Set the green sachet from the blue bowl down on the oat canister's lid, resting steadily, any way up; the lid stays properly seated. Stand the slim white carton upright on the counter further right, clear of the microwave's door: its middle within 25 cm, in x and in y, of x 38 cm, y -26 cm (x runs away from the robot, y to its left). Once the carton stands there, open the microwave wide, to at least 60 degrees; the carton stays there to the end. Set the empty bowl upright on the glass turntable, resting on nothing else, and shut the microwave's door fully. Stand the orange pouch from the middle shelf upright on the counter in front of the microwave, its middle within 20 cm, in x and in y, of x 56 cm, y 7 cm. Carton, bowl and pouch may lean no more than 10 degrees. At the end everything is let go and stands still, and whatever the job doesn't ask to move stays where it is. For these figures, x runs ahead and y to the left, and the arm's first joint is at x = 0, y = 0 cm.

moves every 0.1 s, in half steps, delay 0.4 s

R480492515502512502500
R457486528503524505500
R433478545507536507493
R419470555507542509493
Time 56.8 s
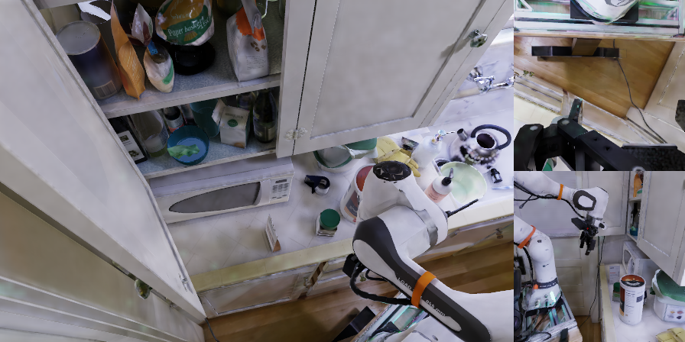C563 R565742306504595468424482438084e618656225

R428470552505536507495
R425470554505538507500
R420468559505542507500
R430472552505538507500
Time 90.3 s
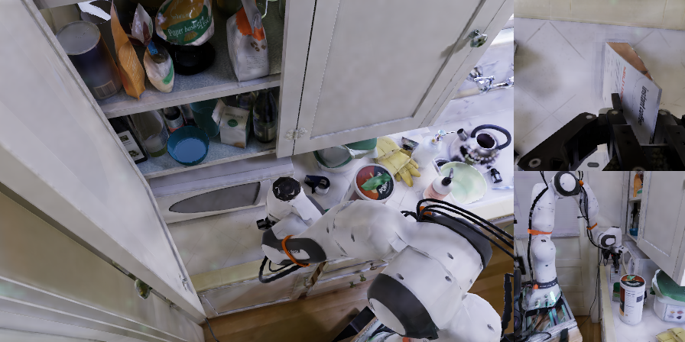C563 R514798354498600506404499472018e567653285

R548496501
R535502499
R524506500
R516504498
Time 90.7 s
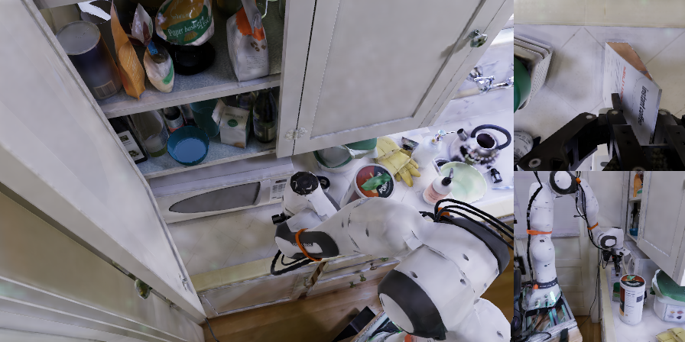C563 R526798356499600505403500476018e571651284

R512508500
R508512501
R508512503
R506516503
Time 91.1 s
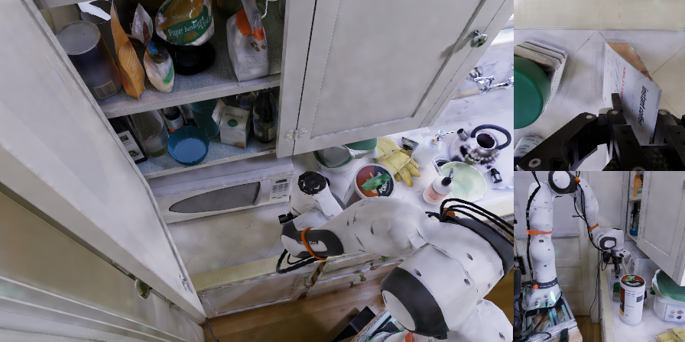C563 R530799356499600505403500478018e572651284

R506516503
R506512503
R504508503
R503504505500502502520
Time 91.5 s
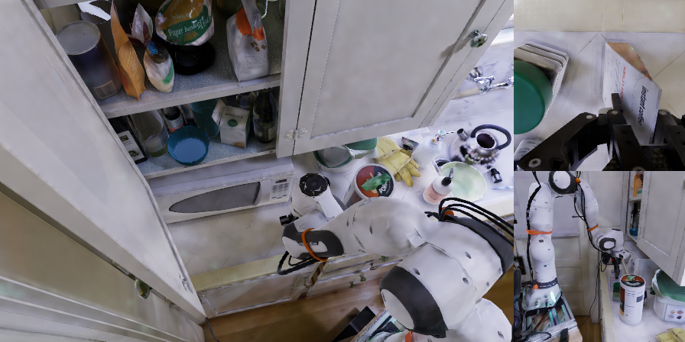C563 R531800356499600505403500477018e572651285

R503500505500502502520
R503500505502500502520
R503500505502500500512
R502502502
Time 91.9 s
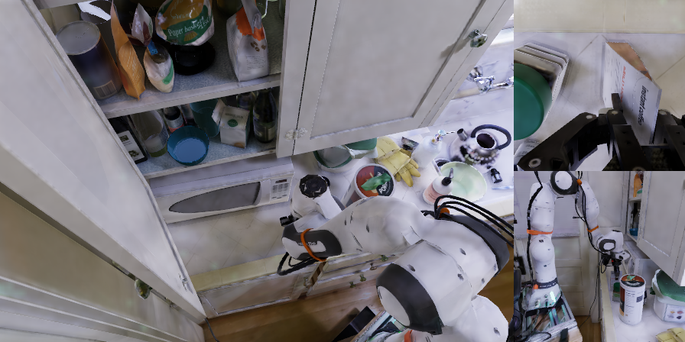C563 R531802356499600505403501477018e571652286

hold
hold
hold
hold
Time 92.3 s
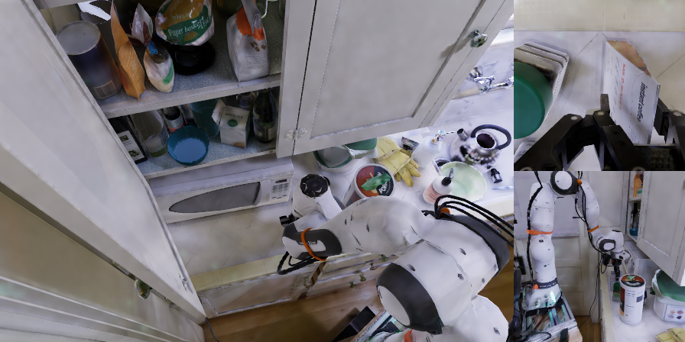C563 R531802356499600505403500478038e571652286

hold
hold
hold
hold
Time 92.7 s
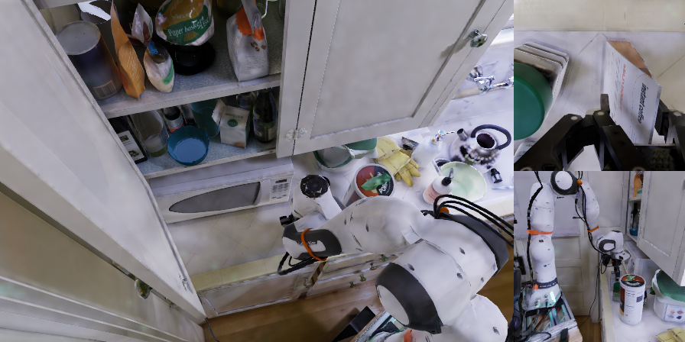C563 R531802356499600506403500478038e571652286

hold
hold
hold
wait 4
R502472500
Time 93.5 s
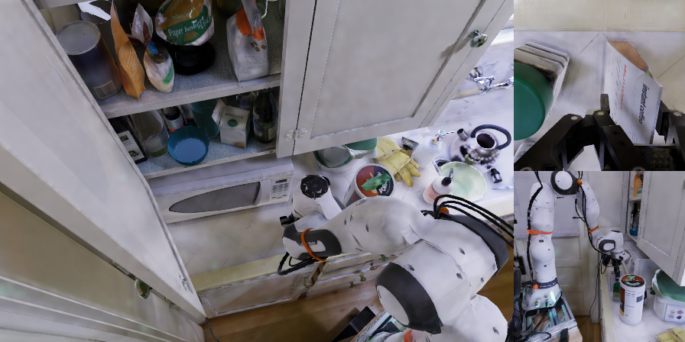C563 R532802356499600506403500478038e571652286

R500446500
R500420500
R503400494
R503384492
R505374491
R512380488497490493500
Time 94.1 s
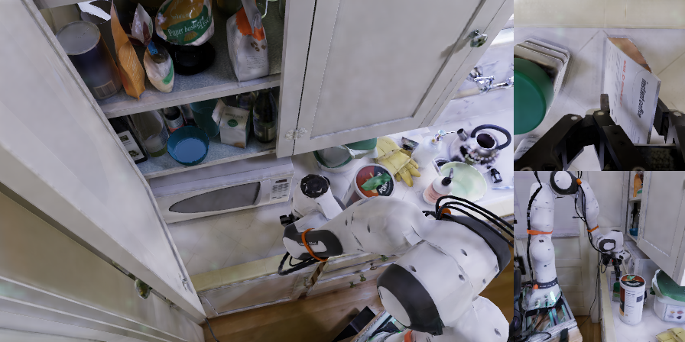C563 R531800357499600507403500477038e572651284

R518390485498480486500
R525422481499470480500
R526452478500462474500
R524476477500454472500
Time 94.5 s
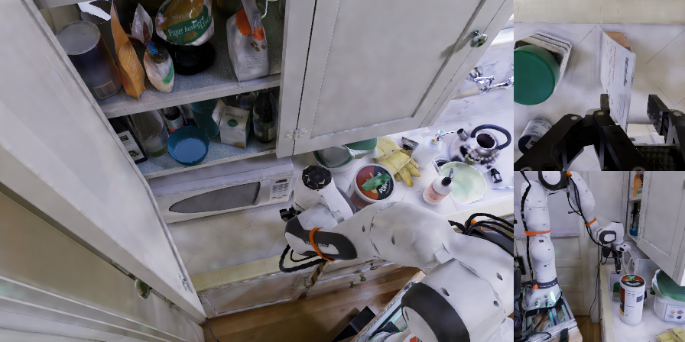C563 R531786357498600507403500477038e579647276

R524490475499452469500
R524492477499450469500
R526492478499450469500
R525488480501450468500
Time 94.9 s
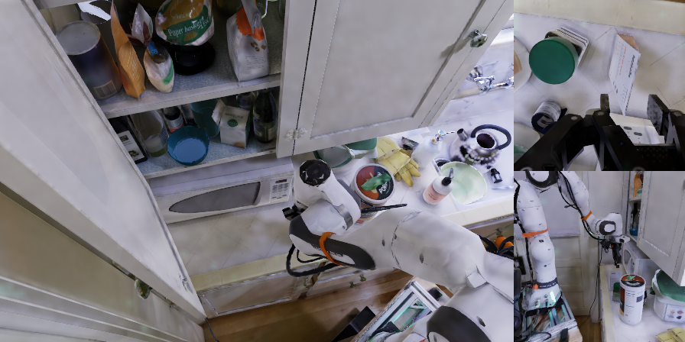C563 R534776355506599509407509464038e585645268

R527486480501450468500
R527482482501450468500
R527480484501452468500
R526478488501452468500
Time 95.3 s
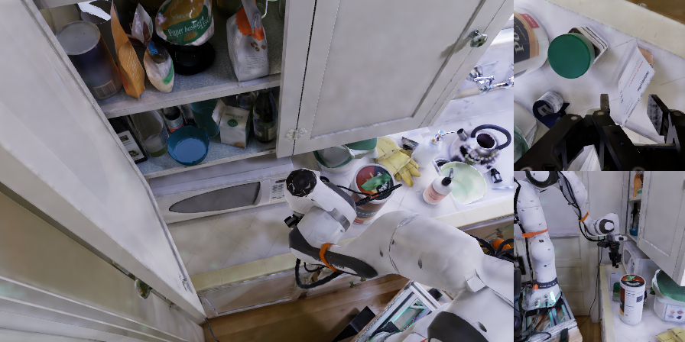C563 R536776353517598513421522443038e585645267

R524478491501452468500
R521478493503452468500
R521478495503452466500
R518478499503452466500
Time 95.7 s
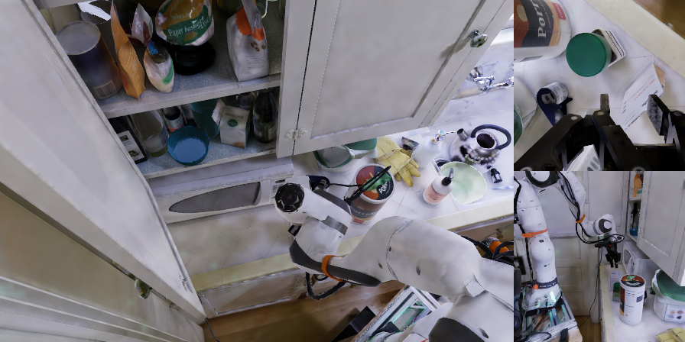C563 R539776352527594521441534427038e585645266

R518476501503452466500
R516476504503452466500
R513474506503452466500
R511474508505452464500
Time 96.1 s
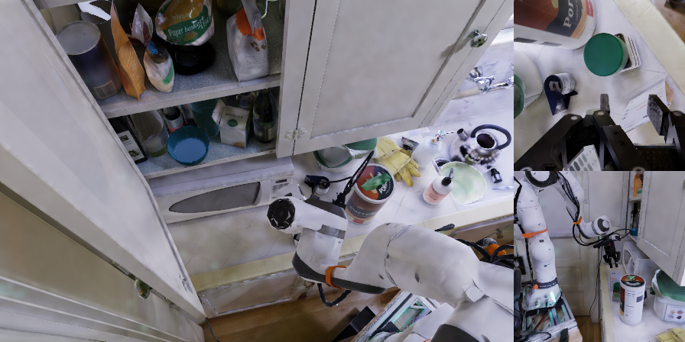C563 R541775351534589530465542416038e585645265

R509474509505454464500
R504474511505454464500
R502474512505454464500
R498476516507454465500
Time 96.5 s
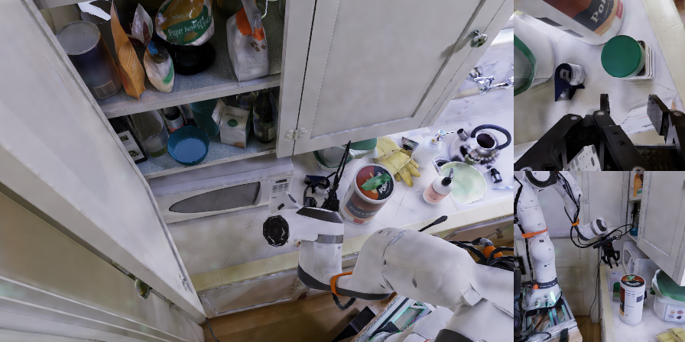C563 R541774353538583541493547412038e584645264

R495476518508454463500
R491478519510454463500
R487480520510456463500
R481484519510456463500
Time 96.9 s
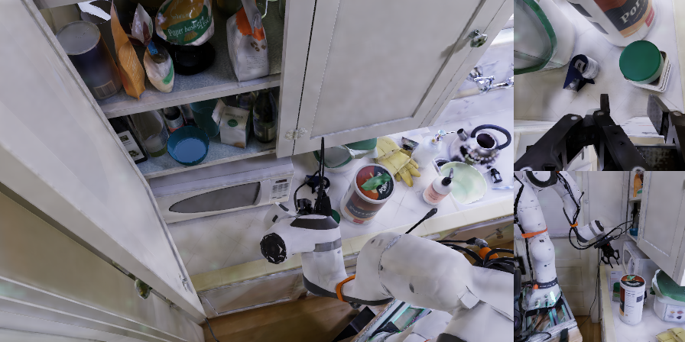C563 R541773354539576553521548415038e584645263

R477486521510456463500
R472490522510456463500
R470490522511456465500
R466492523511456465500
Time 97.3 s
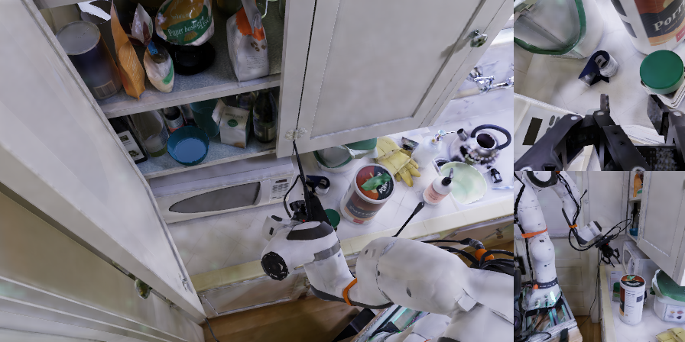C563 R539771357535568565547547425038e583645263

R462492523513456466500
R458492522513458466500
R454494521515458466500
R451496519515458466500
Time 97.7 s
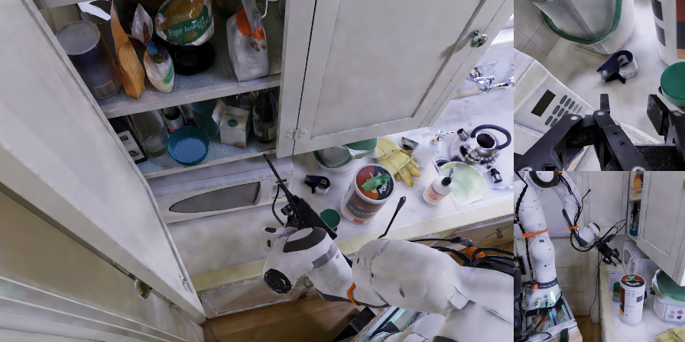C563 R534771359528560575570541442038e581645264

R447496518517456466500
R443498516517456466510
R439498515519456466510
R435498513519456468515
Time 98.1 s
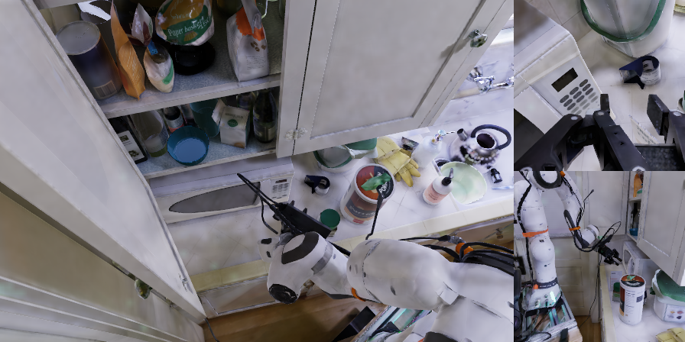C563 R528771361517552583587532462038e579645266

R432500510521456471507
R428500509521456471515
R426502509521456471509
R433520530518466476510
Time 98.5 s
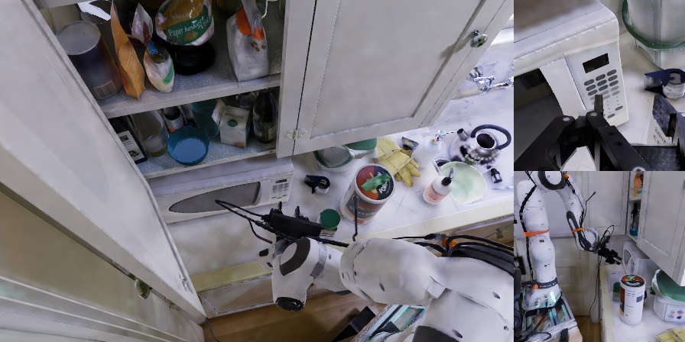C563 R520772362503545589597520486049e576646269

R442536550517476482500
R453540558512486490500
R463544569507494493500
R473540573505500497500
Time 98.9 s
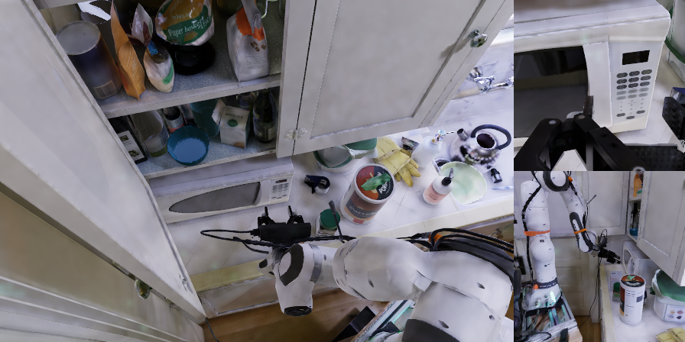C563 R512773361488539591599507511065e572648272

R477532573e453536556
R480524566506502501500e459532544
R479516558506502503500
R477510547
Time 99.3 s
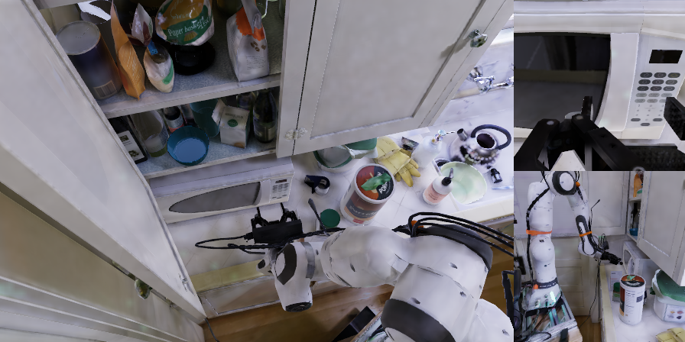C563 R506779366481537591598500520067e567651279

R478506541
R480504537
R483502536
R483502536
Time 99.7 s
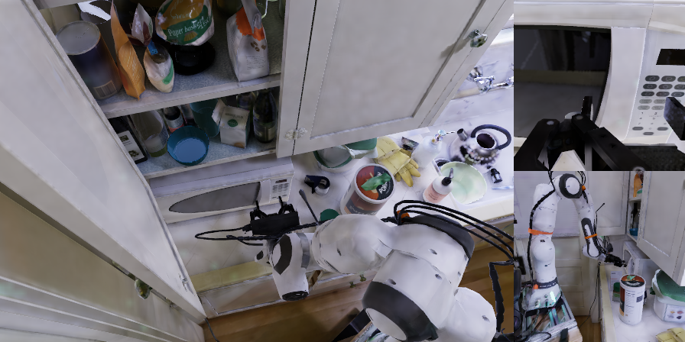C563 R506783373482536591598499520067e563654285

R483502536
R485502532
R486500526
R489500523
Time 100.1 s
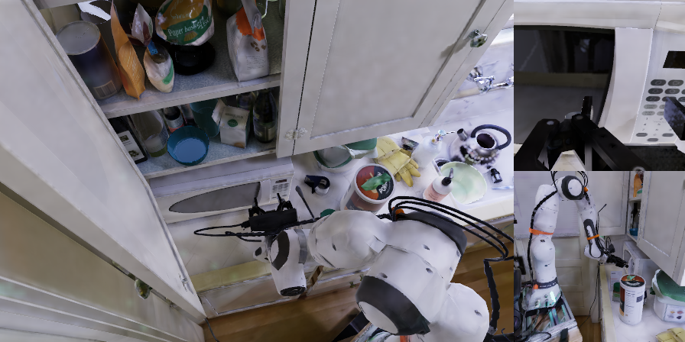C563 R505784376482536592598499520067e561656287

R489498519
R489496519
R489496519
R491498517
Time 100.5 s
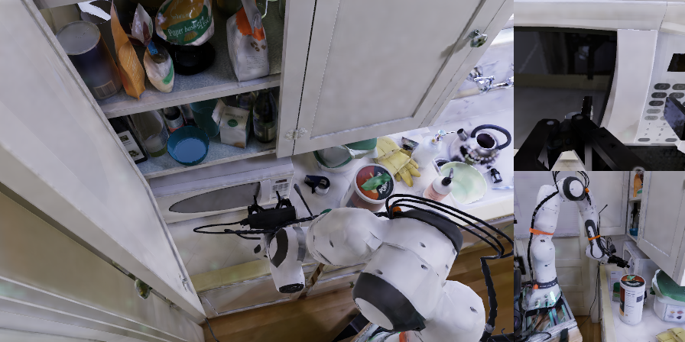C563 R504785378482535592598499520067e560657288

R496500512
R499502506
hold
hold
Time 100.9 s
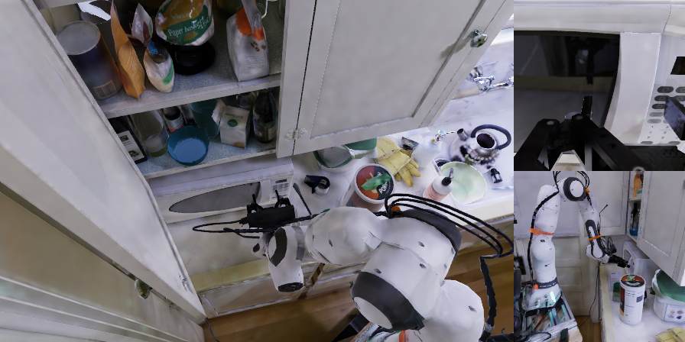C563 R503785379481535592598500520067e560657289

hold
R500496498
R500496498
R500496498
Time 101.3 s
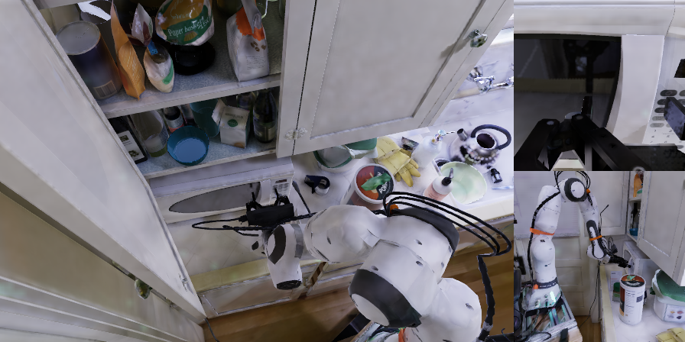C563 R503785380482535592598500519067e559658290

R500496498
R500496498
R500496498
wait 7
R502498498500500498460
R502498498500500498460
R502498498500500498460
R502498498500500498460
R504498501500500498460
